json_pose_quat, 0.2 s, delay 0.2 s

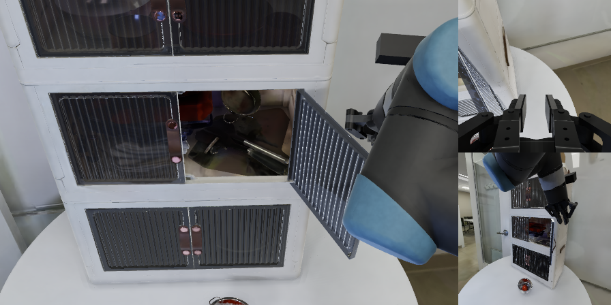R 620 -304 521, 59 -20 -79, -33 -94 -1, 21. Camera 167 -9 947, 73 -13 -67, -18 -98 -1
{"arm": {"position": [0.620, -0.304, 0.521], "rotation": [0.051, 0.932, -0.159, 0.323], "gripper": 0.021}}

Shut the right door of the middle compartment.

{"arm": {"position": [0.612, -0.280, 0.516], "rotation": [0.051, 0.930, -0.153, 0.330]}}
